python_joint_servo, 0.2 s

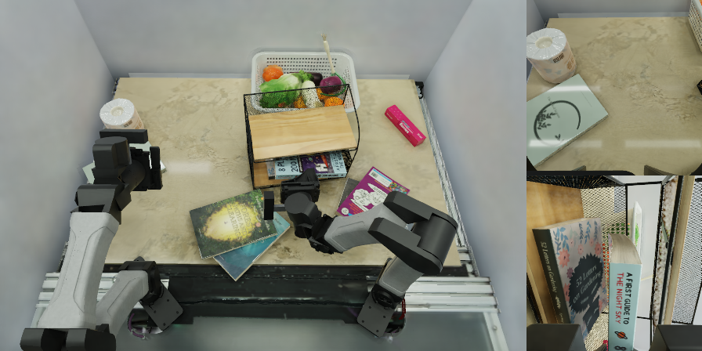R joints 0 96 27 48 50 -72, 309 -119 115, 97 8 -23, 23 0 97, 17. L joints 46 49 49 -40 0 1, 250 309 191, 76 0 -65, 0 -100 0, 60. Camera -158 14 939, 49 0 -87, 1 -100 1
right.servo_j([0.008, 1.668, 0.468, 0.833, 0.881, -1.261])
right.gripper.move(0.017)
left.servo_j([0.805, 0.859, 0.852, -0.699, 0.004, 0.010])
left.gripper.move(0.060)

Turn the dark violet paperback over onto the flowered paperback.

right.servo_j([-0.076, 1.791, 0.556, 0.907, 0.734, -1.328])
right.gripper.move(0.000)
left.gripper.move(0.059)
